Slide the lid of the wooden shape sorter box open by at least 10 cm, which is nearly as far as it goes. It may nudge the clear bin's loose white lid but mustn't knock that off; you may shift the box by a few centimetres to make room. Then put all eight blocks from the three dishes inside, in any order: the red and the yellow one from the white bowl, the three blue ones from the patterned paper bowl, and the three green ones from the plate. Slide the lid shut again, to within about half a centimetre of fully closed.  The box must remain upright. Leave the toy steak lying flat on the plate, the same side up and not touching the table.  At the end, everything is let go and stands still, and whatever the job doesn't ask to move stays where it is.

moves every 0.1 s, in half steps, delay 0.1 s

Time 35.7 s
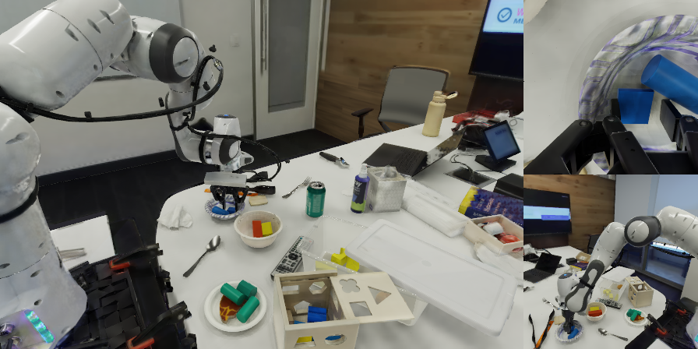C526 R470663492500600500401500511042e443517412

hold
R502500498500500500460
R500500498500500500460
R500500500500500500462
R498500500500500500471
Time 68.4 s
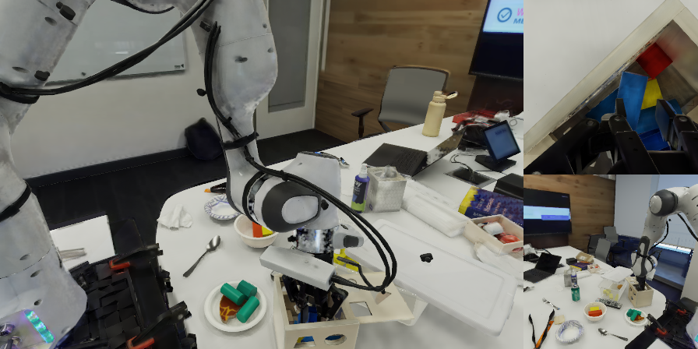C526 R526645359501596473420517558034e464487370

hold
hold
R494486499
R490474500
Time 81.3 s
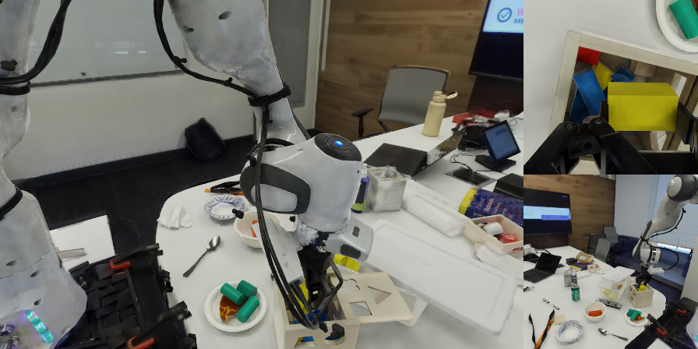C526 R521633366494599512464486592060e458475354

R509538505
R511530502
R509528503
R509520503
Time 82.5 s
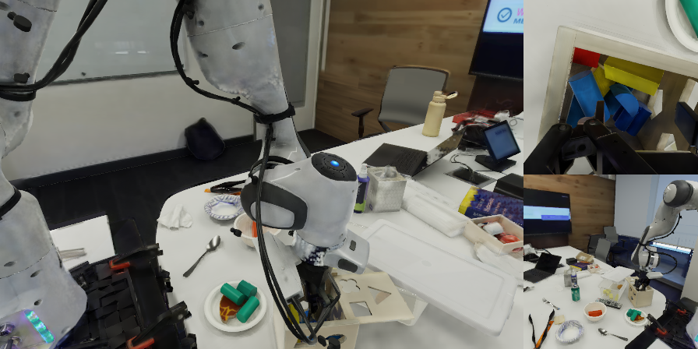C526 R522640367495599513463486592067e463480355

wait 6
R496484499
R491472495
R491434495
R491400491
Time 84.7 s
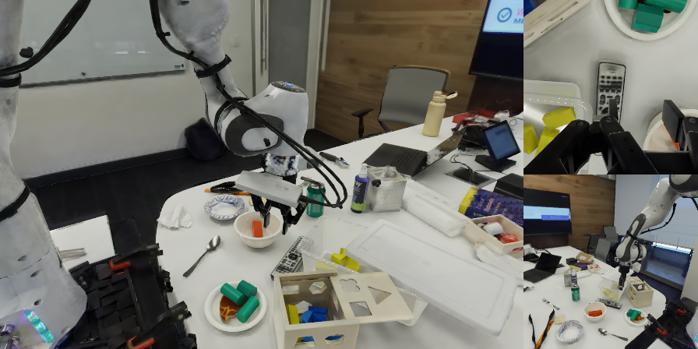C526 R508622408495600506410493543046e446469366

R464552658493422491500
R467558659493432493500
R472572642493454495500
R479584625493472495500
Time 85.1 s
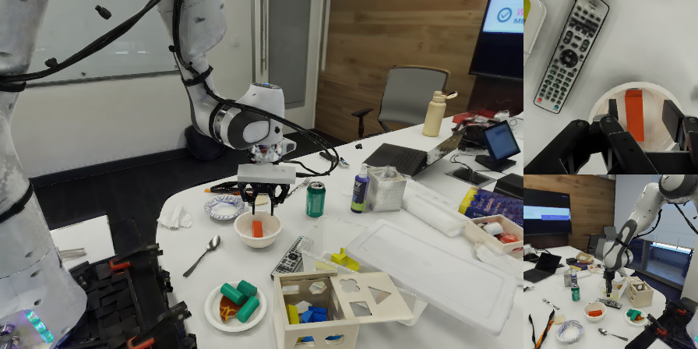C526 R499628436498600503400498501046e448477379

R488586593493486497500
R497584571493494497500
R505568546495500497500
R511552529495502495500
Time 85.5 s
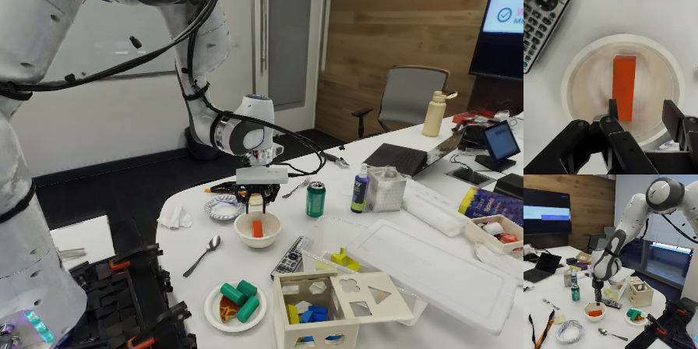C526 R494639452498600502400498491046e450487389

R514532514495502495500
R513516504495502495500
R512506500495500495500
R510502496495500495500
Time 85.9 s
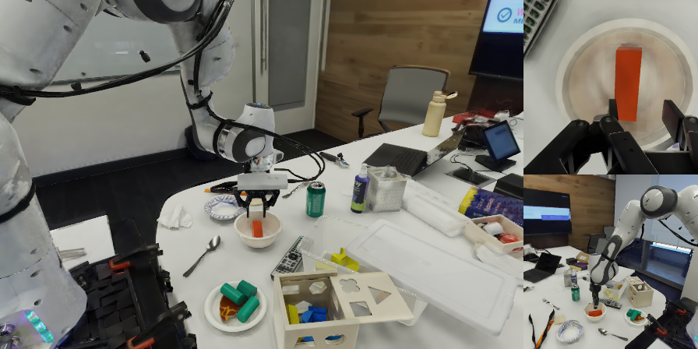C526 R495644455497600502400498491046e452492392

R509502494495500495500
R507502493495502495500
R505504495495502495500
R502502498
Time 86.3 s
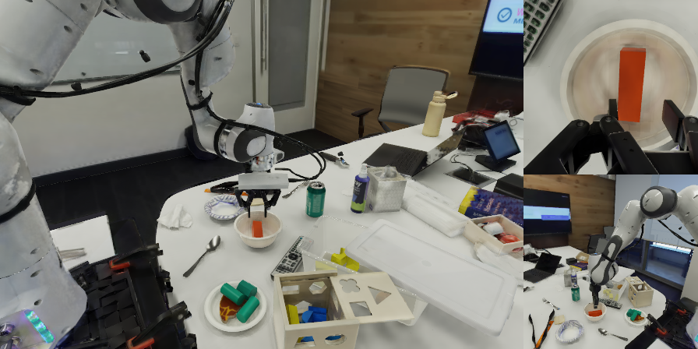C526 R496644454499600501400499491046e452492393

hold
hold
hold
hold
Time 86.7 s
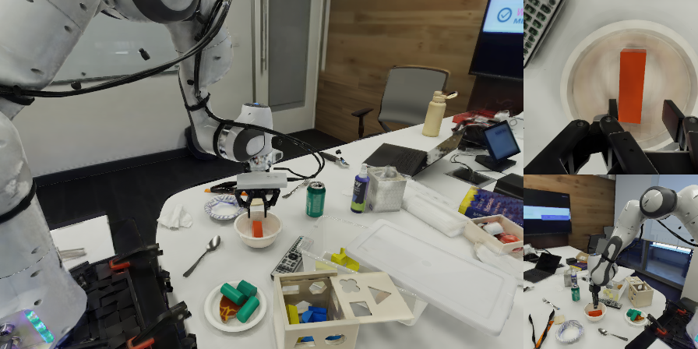C526 R495644455500600500400500492046e451492393

hold
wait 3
R500514502
R501526506
R502550510
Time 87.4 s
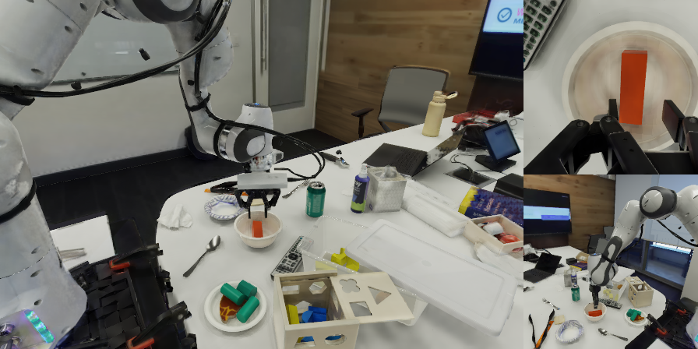C526 R496645454500600500400500492046e451493394

R502570512
R502574512
R504570512
R504556510
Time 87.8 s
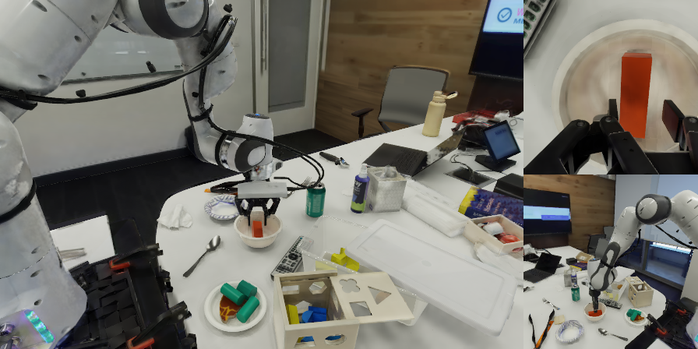C526 R495653455499600499400499492046e453499396

R506542509
R507524509
R507510507
R505502507502500498460
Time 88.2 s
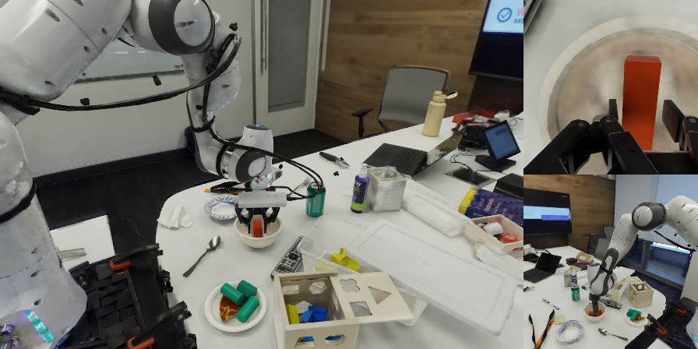C526 R495660455499600499400499492046e455504398

R505500505502500498460
R503500504502500498460
R501500504500500500468
R497490496500500500470
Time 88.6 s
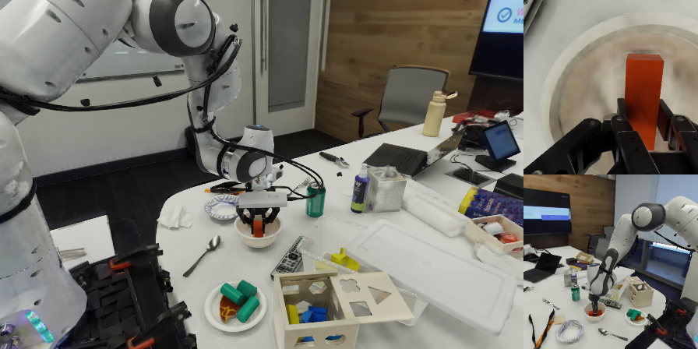C526 R496660455500600499400500491031e455505398

R493478491500500500470
R490454489500500500470
R490428485
R494388473500502500490
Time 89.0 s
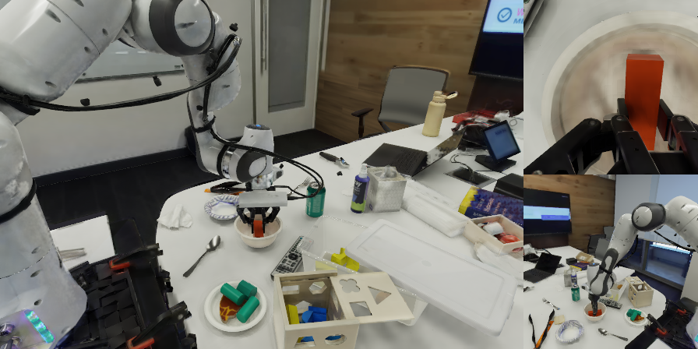C526 R496659456500600500400500491031e455503398

R495356456
R500332425498510502490
R506320398497516505490
R513330366497524507490
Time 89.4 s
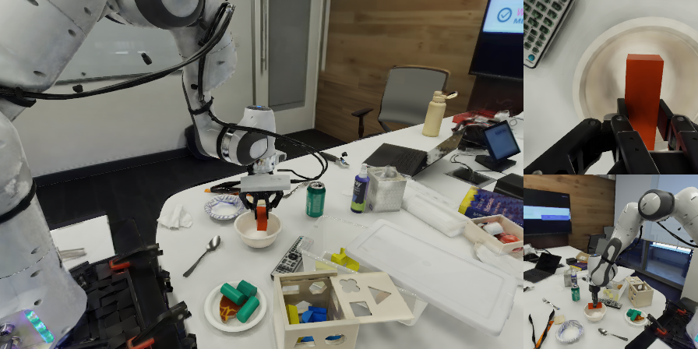C526 R500643454503600502400503494031e452492392

R514344346497528507490
R515374329497530509490
R516398321499530508490
R519428317499528508490
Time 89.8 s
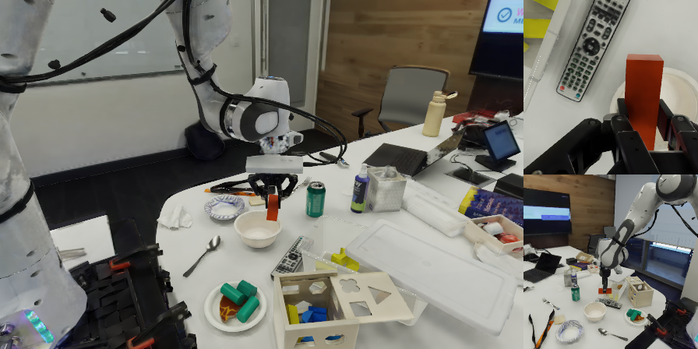C526 R507624438503600500400503506031e448477379

R521448314501526508490
R523468316501526508490
R526478322501526508490
R530486331503524506490
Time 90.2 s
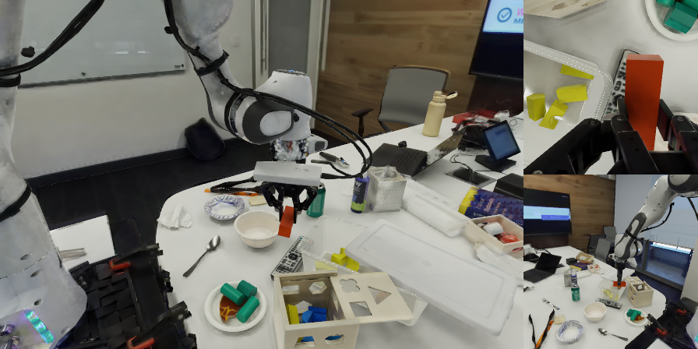C526 R517617408502600499403502524031e446470366

R531488339505522505490
R528490358505518503490
R525490375505514503490
R517488400506508501490
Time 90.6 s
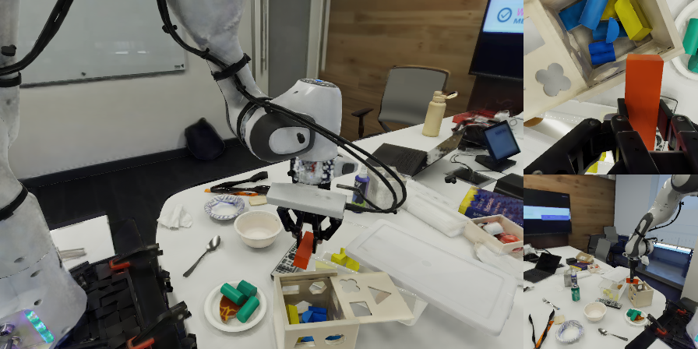C526 R525617383501600497407502537031e448469359

R510490421507502503490
R504490447506500501490
R500490464506498501490
R496490485506498501490
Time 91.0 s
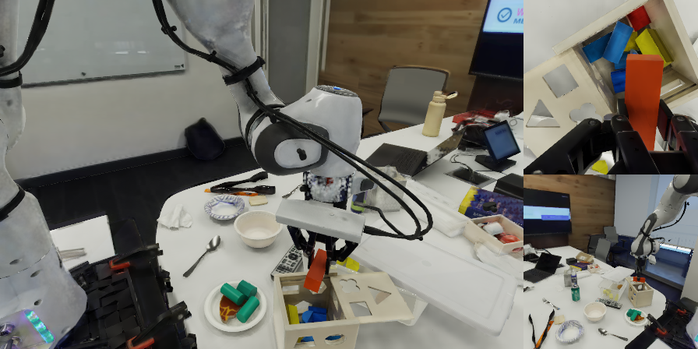C526 R529617369501600497408502540031e450469355

R493490495506498501490
R492490501506498501490
R492490501506496501490
R492490501506496501490
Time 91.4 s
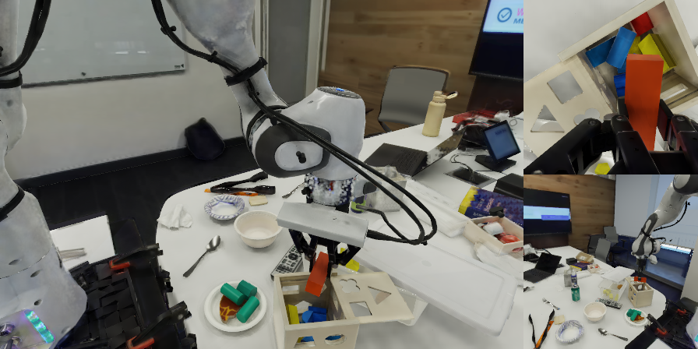C526 R529617368500600498408501540031e450469354

R492490501
R492490501
R490492502
R490496502
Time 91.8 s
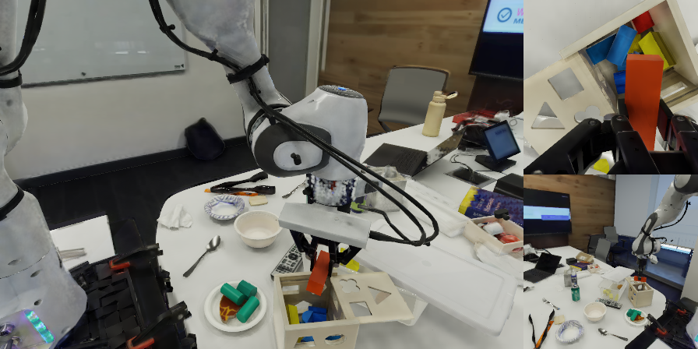C526 R530616368501600500408501539031e449468353

R490498502
R494500501
hold
hold
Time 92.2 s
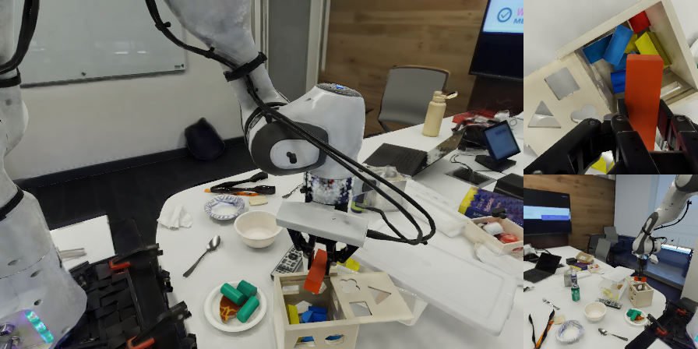C526 R528616368500600500408500538031e448468353

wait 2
R493510495502492512490
R484520490505482521490
R482530487510466539490
R488540486514456550490
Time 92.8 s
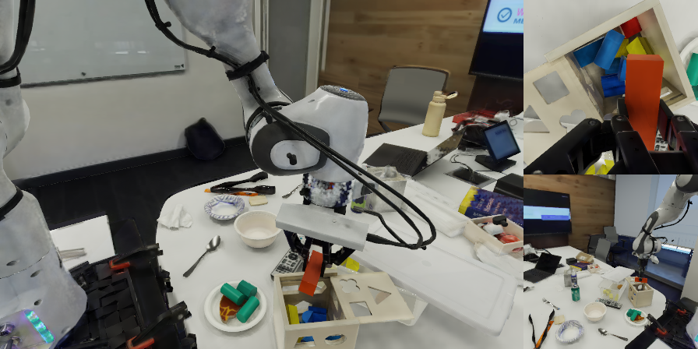C526 R525616367493600502406493533031e449468352

R498562488511464541490
R509586493509474529490
R508606501504486515490
R503614508502492510490
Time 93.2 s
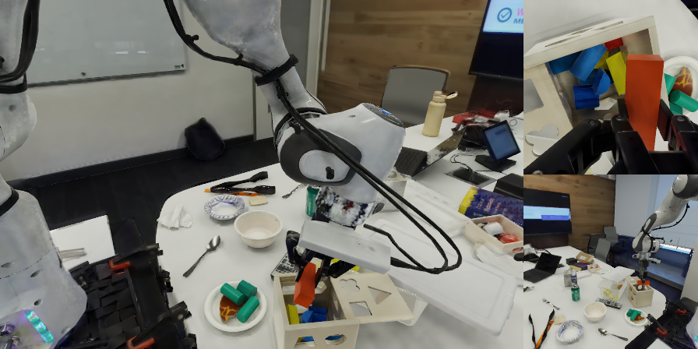C526 R521622364474597504405474516031e456473350

R504600510501496506490
R509584509
R513566506
R515552504
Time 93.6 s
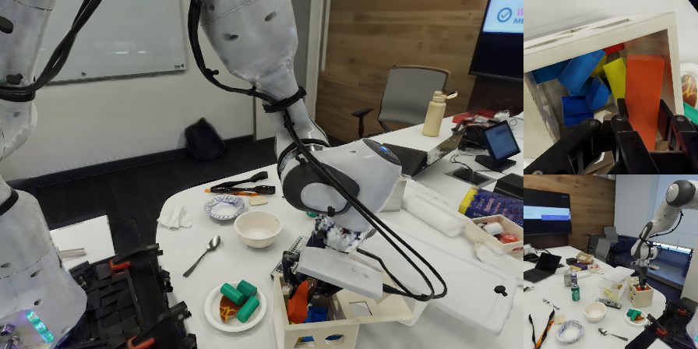C526 R519634365469595504406469513031e464480351

R512546502
R512542502
R512536502
R512530502
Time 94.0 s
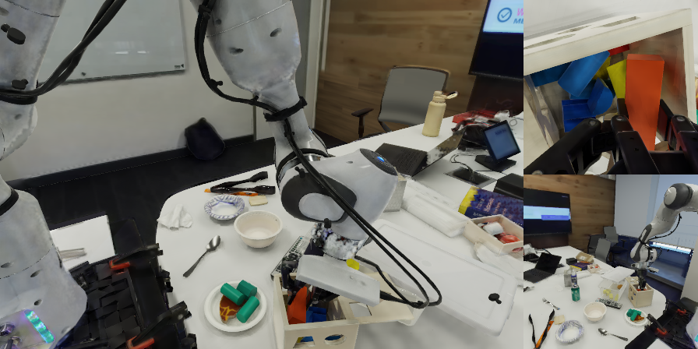C526 R518637366470595504406469513031e466482351

R512526502499500496514
R512524500500500498512
R512522500500500498512
R510516500500500498505
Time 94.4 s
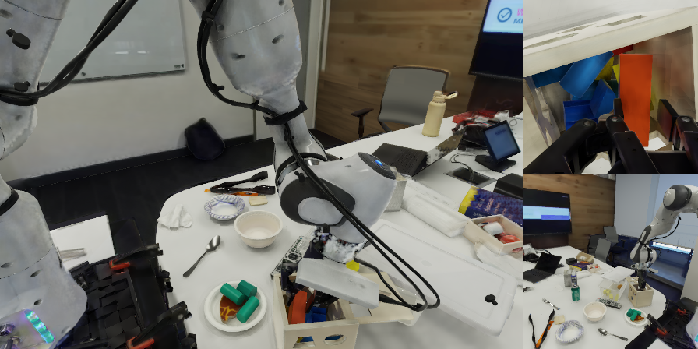C526 R519639366470595504405470513040e467484352

R508510501
R504502499
hold
R500496500
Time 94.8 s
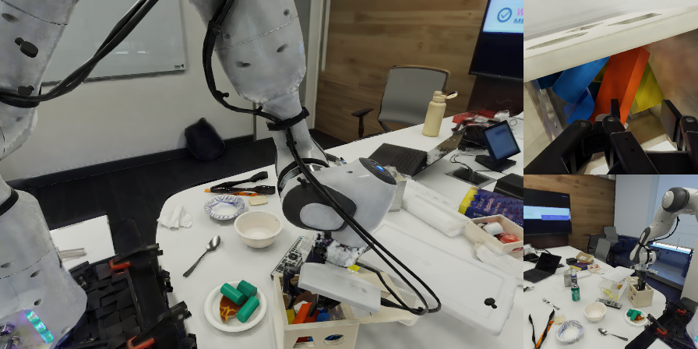C526 R520642366471596504405471513043e468485352

R498496498
R498496498
R498496498
R498496498
R498496498
R498496498
R498496498
R493482497
R491470497
R495436495
R495406495
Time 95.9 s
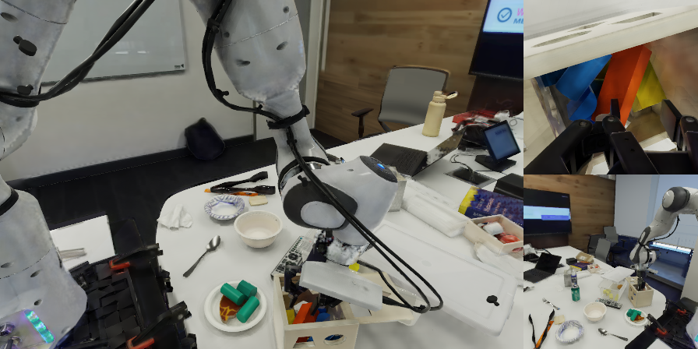C526 R521640366472596504405472513043e467484352

R487386496496520503500
R481380497492540501500
R466398503488564500500
R453418511486576500500
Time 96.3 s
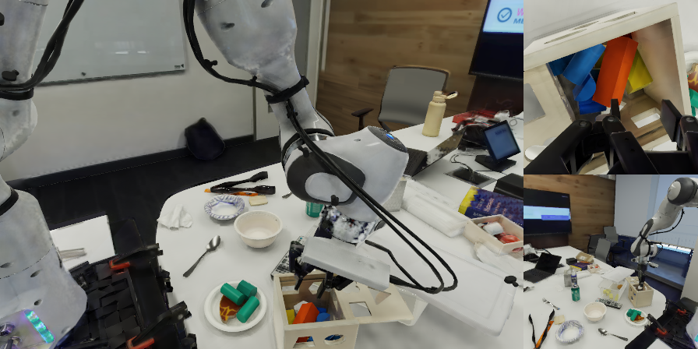C526 R523628366473596506406473519043e462478350

R439444522484584501500
R434462529484588499500
R434480533483590497500
R436488532483590495500
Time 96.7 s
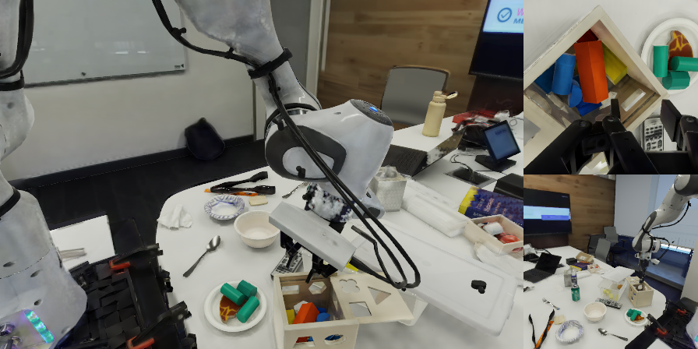C526 R517618369478597510424476560043e451469351

R438496530483590495500
R440500528483592495500
R440502528485592494500
R442502529485592494500
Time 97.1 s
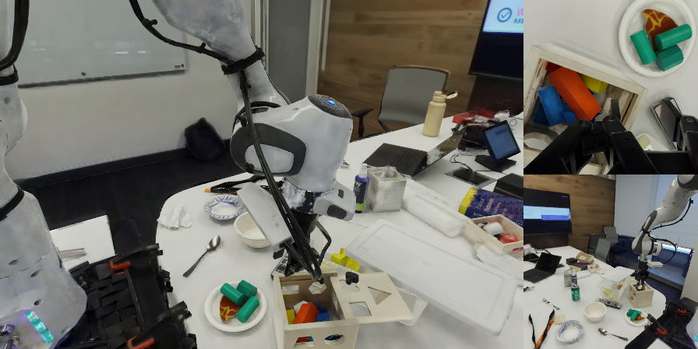C526 R510619375485598511457483589043e445466354

R442502529485592494500
R444502529485592494500
R444502531485592494500
R446504531485590494500
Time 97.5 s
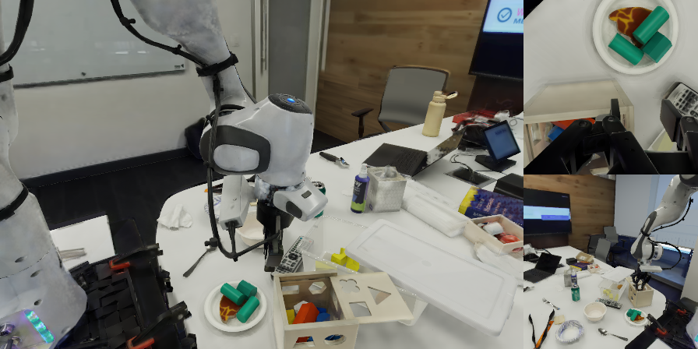C526 R504620379492599509495491599043e441464357

R444508531487590494500
R444512531487590494500
R435530537487578494500
R426546544489566496500
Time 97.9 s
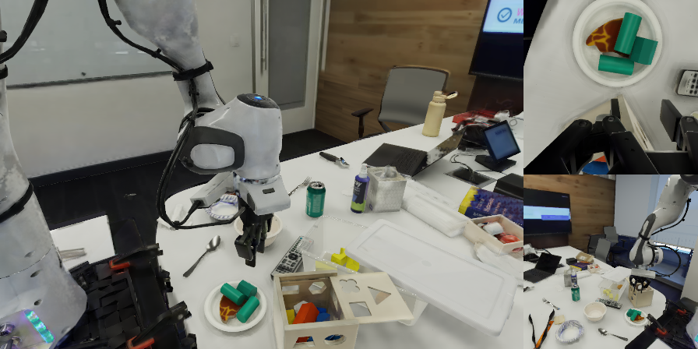C526 R495623384498600504544497590043e437464363

R424574546491542497500
R428600544494526499500
R445608533496514499500
R459608523496508501500
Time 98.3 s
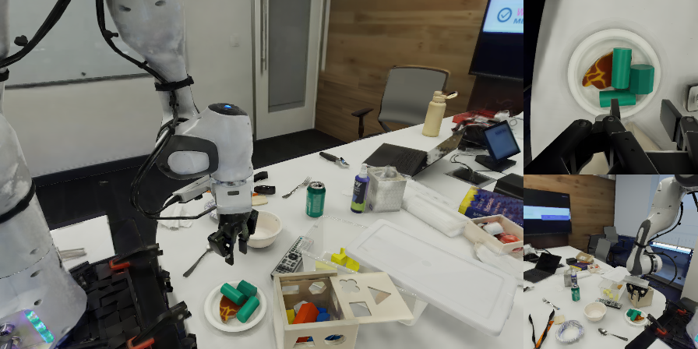C526 R484631392500600502561498579043e438467370

R478588514496508501500
R492570513498508502500
R500546514500506502500
R503528516502506502500
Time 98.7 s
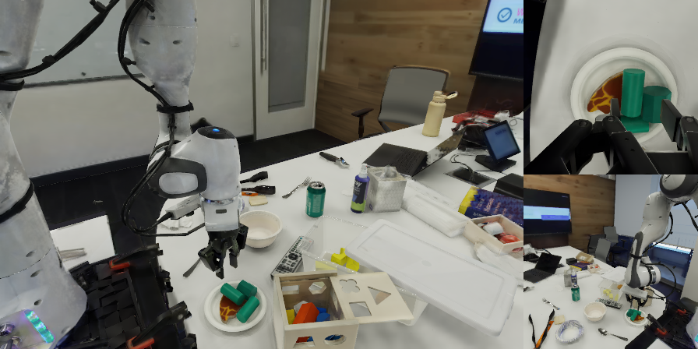C526 R479642393500600499562500579043e447475377

R504516514
R504510512
R502508510
R500510510
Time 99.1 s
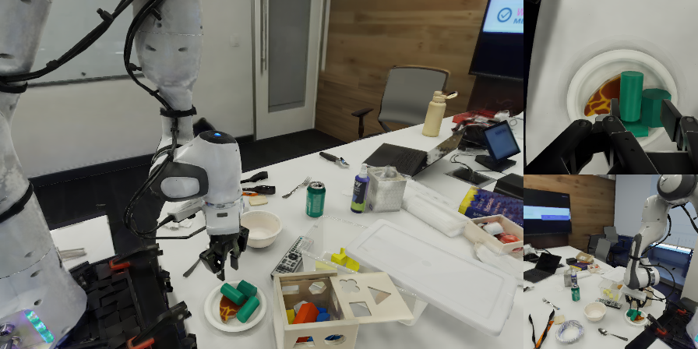C526 R479644394500600500562500578043e449477377

R499510508
R499508504
R500506502
hold
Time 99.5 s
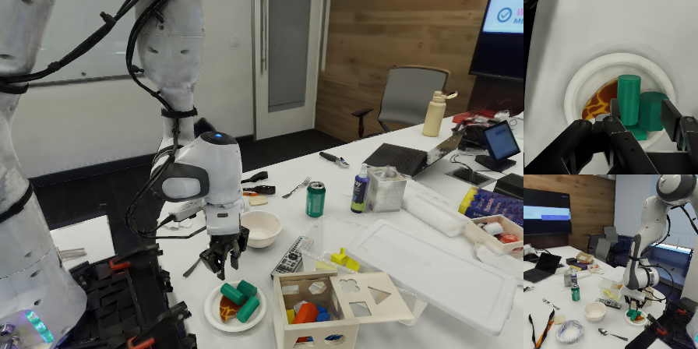C526 R479644395500600501563500577043e450477378

hold
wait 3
R500510498
R500524498
R500550498
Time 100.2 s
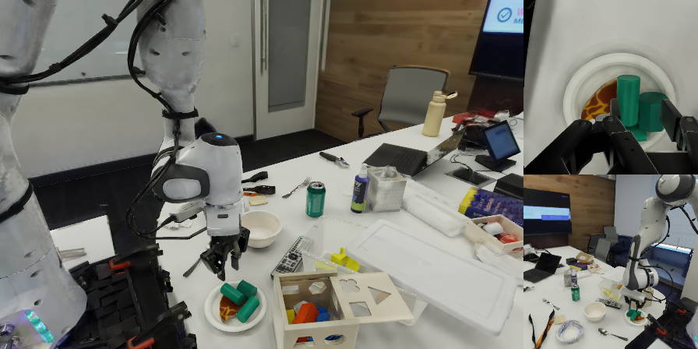C526 R479645395500600500564500577043e450478378

R500572498
R500578498
R502576500
R502562502
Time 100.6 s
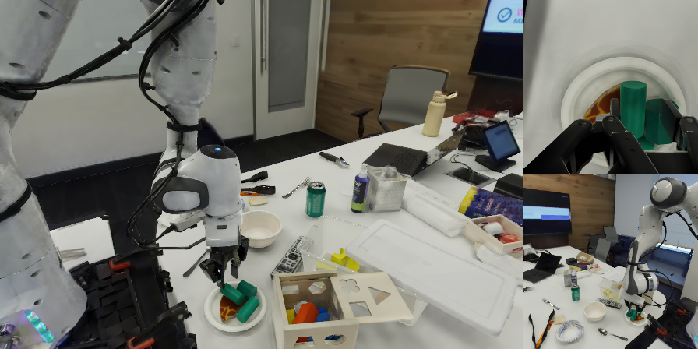C526 R479653394500600500565500576043e457485379

R505550503
R500528502
R498512498500494500500
R498502498500494500500
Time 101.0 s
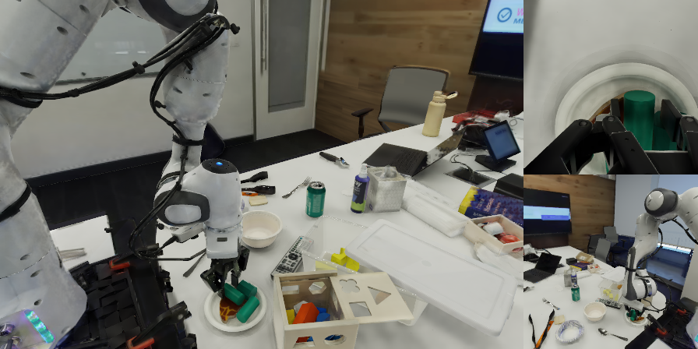C526 R478660394500600500566500575043e462492381

R500498498500494500500
R500498500500494500500
R500498500500494500500
R500498500500494500460
R500498500500494500460
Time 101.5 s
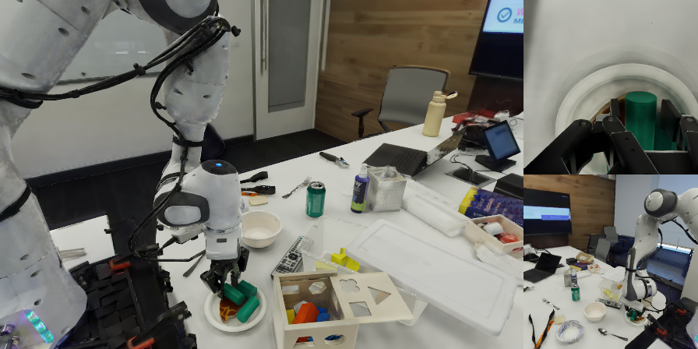C526 R478660394500600500566500575041e462492381

R500498498500494500461
R499498496500496500472
R497484492500496500473
R494472489500498500473
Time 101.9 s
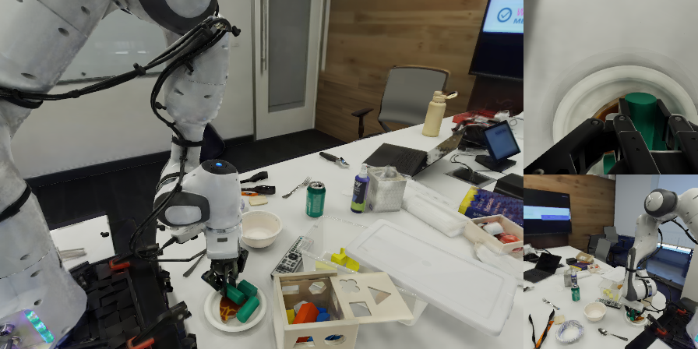C526 R478660395500600500564500577027e462492381

R494436489500500500473
R494400489
R504354487500504500490
R505318483498508502490
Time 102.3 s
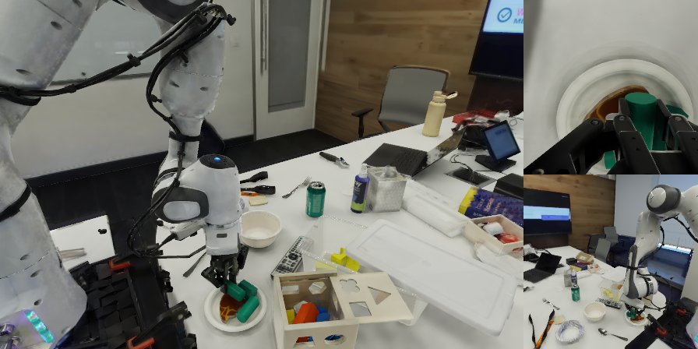C526 R479655394501600500564499577027e458487379

R528304473501514504490
R539300467503520504490
R565330453505524505490
R585364434505526505490
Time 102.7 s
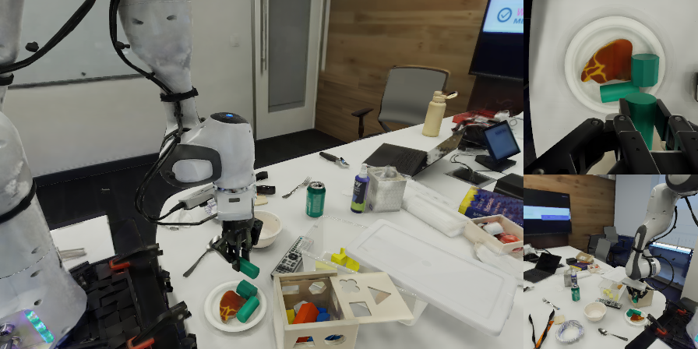C526 R489630389503600498567499574027e439469373

R607412420505526507490
R625446417503524506490
R628474427501520506490
R627494433499514506490
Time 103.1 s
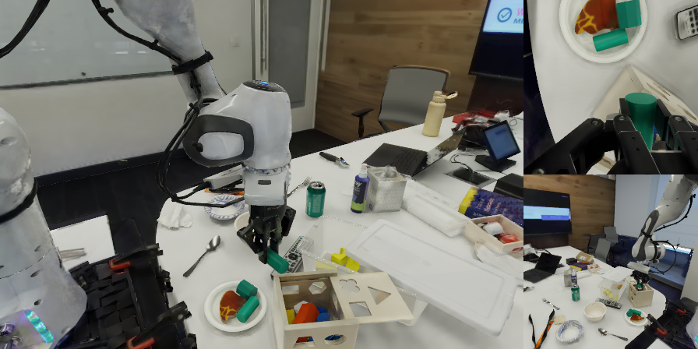C526 R504616377502600500575498566027e433462362

R611506446499510506490
R597514458499508506490
R571516477501504504490
R551514492
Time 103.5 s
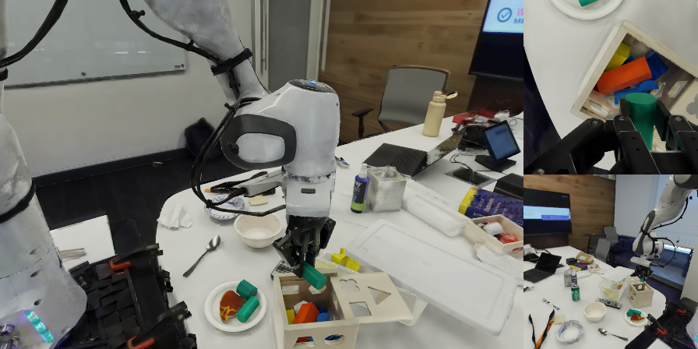C526 R522614365502600499580499560027e440465362

R529512505
R516508514505500505490
R509504519505500505490
R505502517505500505490
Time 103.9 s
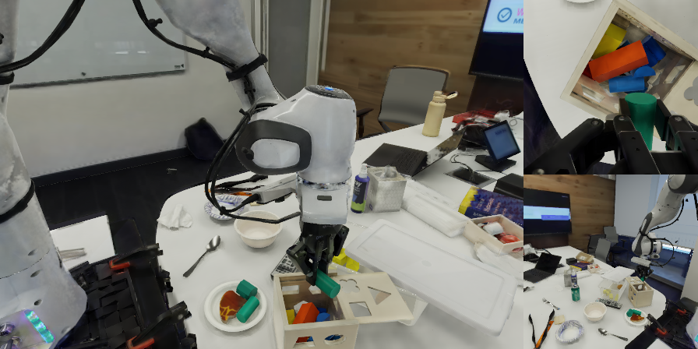C526 R527616362502600498580500560027e444467364

R503500518505502505490
R503500516505502505490
R504500514
R503502508
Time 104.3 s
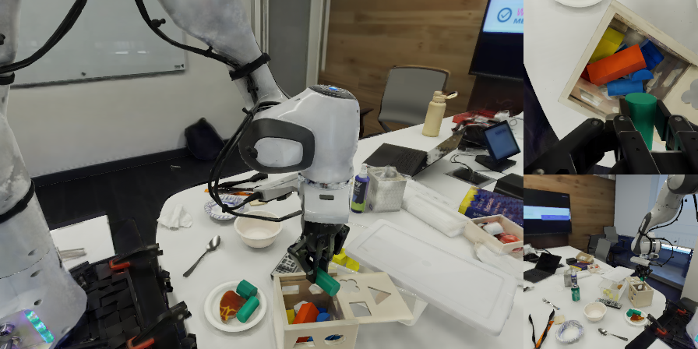C526 R527616364501600499580500560027e445468364

R503502504
hold
hold
hold
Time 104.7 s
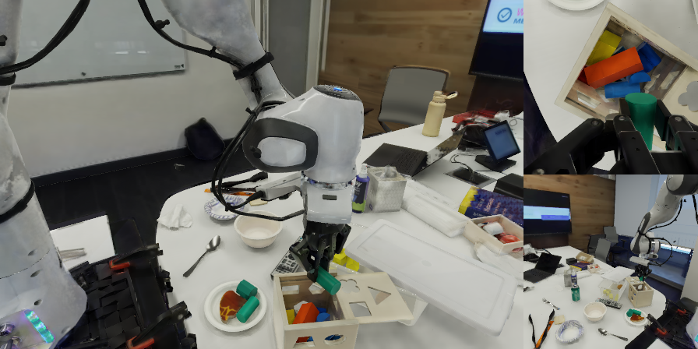C526 R527616365500600500580500560027e445468364

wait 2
R500514500
R502528502
R506558501
R512582498
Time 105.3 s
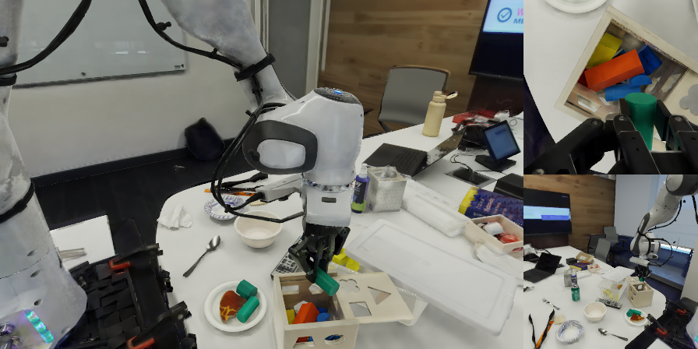C526 R527618365499600501580501560027e447470365

R515600494
R517608489495500495490
R520596487495500495490
R522578484497500494490
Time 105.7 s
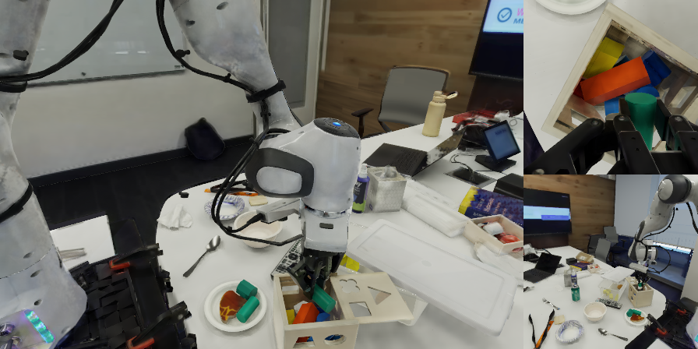C526 R526629366498600502580501559027e453475368

R524556486497500494490
R524538488497500494490
R520526489497500494490
R519522491499498494490
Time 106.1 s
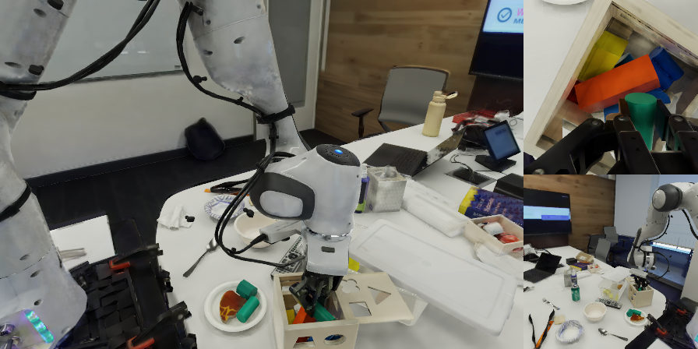C526 R528640364497600501581502559027e461483369

R515516494499498494490
R511510494497500494490
R509504494497500492514
R509502494497500492507
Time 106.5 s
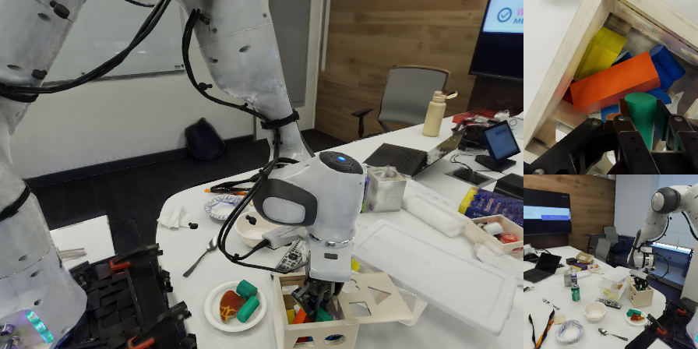C526 R529642364497600501580502559027e463485369

R507500495497500494507
R505500495497500494500
R503500495
R501502496
